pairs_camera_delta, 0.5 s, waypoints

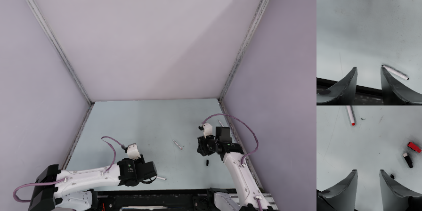R 245 246 763, -34 13 93, 90 -23 36, 35. L -97 335 719, -5 5 100, 95 -32 6, 35. Camera 864, -3 -67 -74

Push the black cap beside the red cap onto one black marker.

R: position x=+60 y=+15 z=+60 rotation rx=-17.0 ry=-0.8 rz=-32.9 grip=-1 | L: position x=+111 y=+61 z=+19 rotation rx=-12.2 ry=-9.5 rz=-3.3 grip=-1
